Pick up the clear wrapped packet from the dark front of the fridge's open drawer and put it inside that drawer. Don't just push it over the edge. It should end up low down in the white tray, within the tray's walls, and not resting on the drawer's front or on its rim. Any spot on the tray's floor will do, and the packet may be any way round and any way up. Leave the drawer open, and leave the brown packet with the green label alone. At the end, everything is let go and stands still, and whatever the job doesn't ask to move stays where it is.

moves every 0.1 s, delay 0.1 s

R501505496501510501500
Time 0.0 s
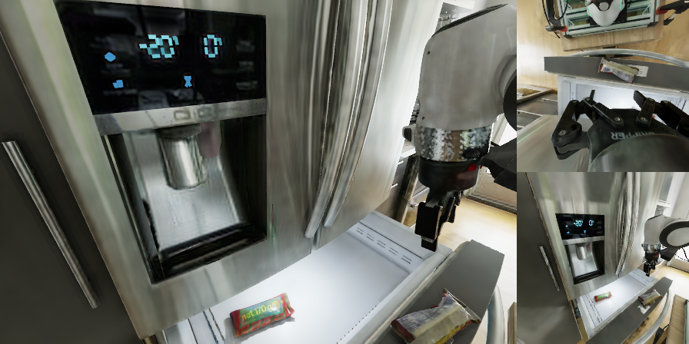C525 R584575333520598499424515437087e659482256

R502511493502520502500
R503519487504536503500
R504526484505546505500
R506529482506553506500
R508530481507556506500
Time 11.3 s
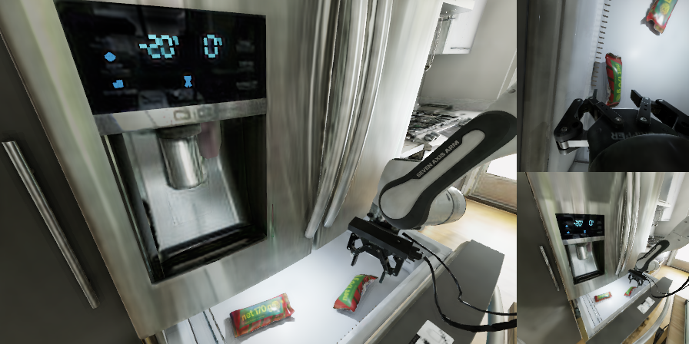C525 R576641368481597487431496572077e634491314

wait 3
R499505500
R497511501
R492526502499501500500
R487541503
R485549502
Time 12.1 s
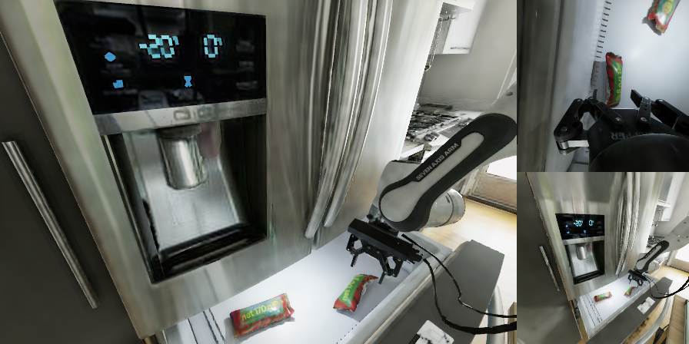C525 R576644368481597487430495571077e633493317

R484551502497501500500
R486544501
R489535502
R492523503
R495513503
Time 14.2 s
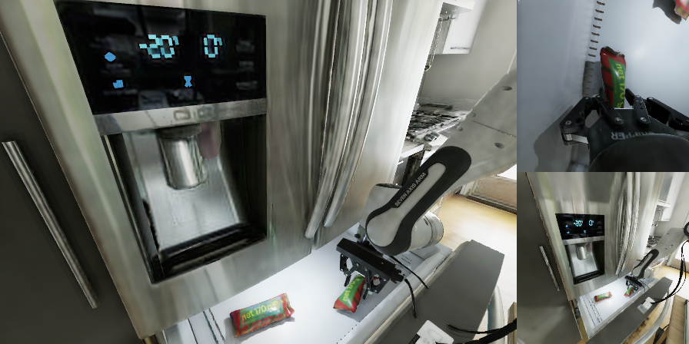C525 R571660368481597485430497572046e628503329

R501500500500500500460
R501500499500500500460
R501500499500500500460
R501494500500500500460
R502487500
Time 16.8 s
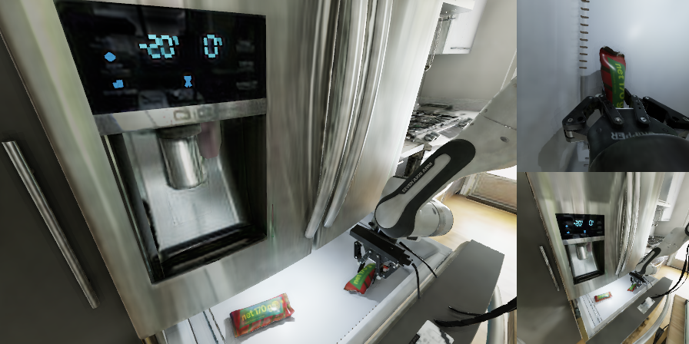C525 R585659380478597488440496580044e636504331

R500499499500501500533
R500499499500501500533
R500499500500500500533
R501499500500500500525
R501499499500500500516
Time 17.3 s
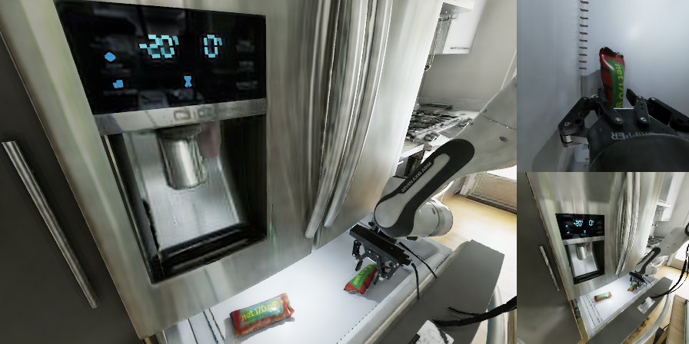C525 R585659380478597488440496580068e635504331

R501499499500500499508
R503492498
R504485498
R507462496
R512443491
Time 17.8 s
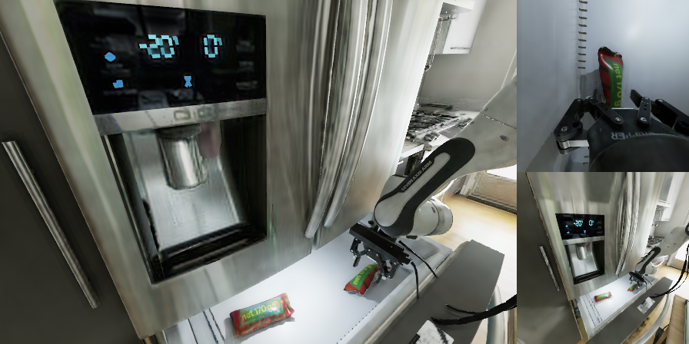C525 R585657382478597490441495580076e636500327

R517421484
R522406478
R526405474
R528410472
R525433474
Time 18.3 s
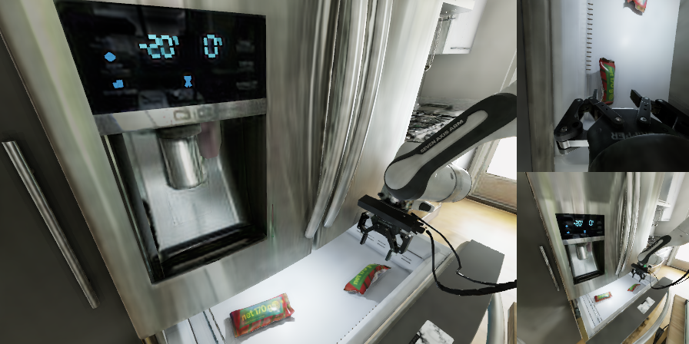C525 R588627380477597489441495580076e639488308

R521453477
R516477481
R512492486
R509501489
R508503492497500500500
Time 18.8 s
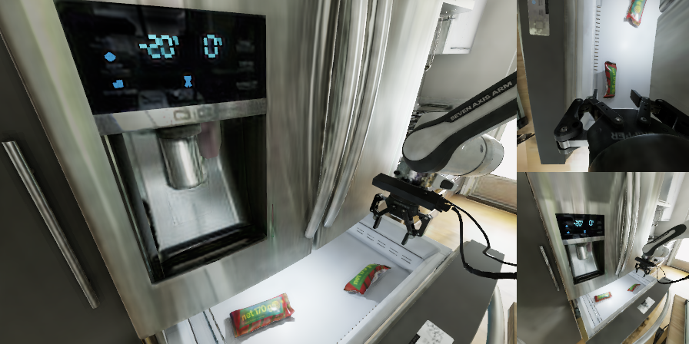C525 R592614376478597491440494580076e639482292

R507503493
R507502494
R505501495
R503500497
R501499498
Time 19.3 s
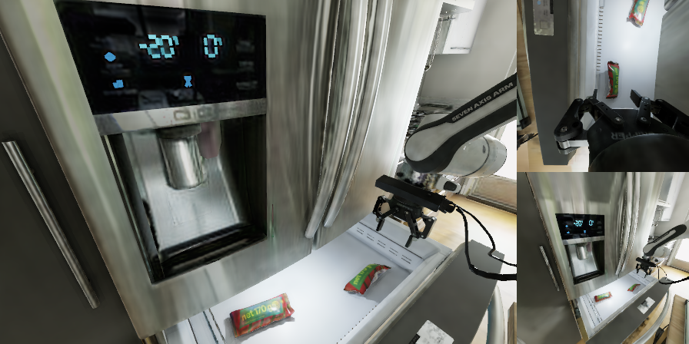C525 R593615375478597488441496580076e640482292

hold
hold
hold
hold
hold
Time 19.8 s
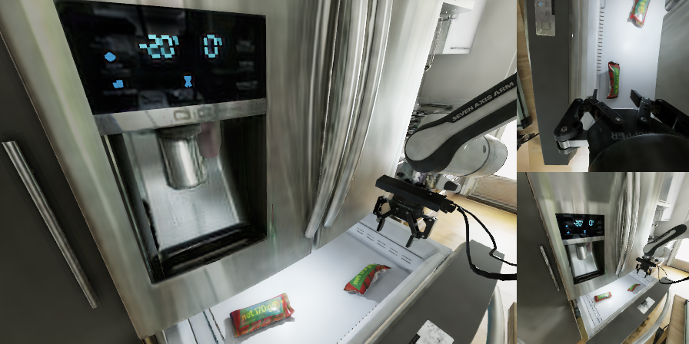C525 R593615374478597488440496580076e640482292

hold
hold
hold
hold
hold
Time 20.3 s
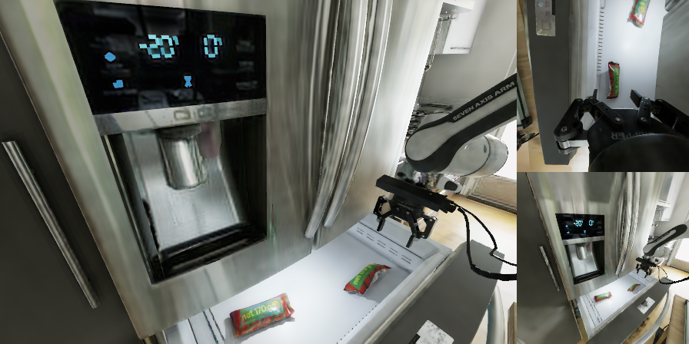C525 R593615374478597488440496580076e640482292

hold
hold
hold
hold
hold
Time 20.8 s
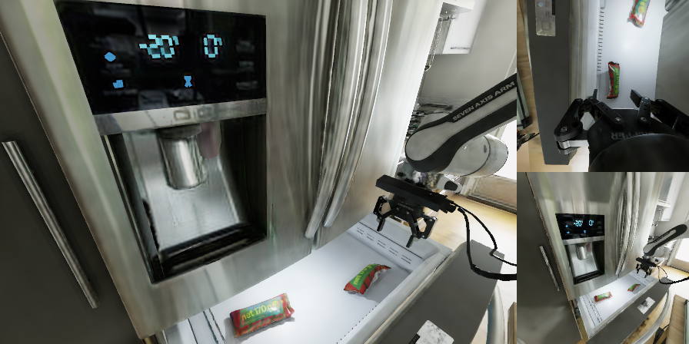C525 R593615374478597488440496580076e640482292

done
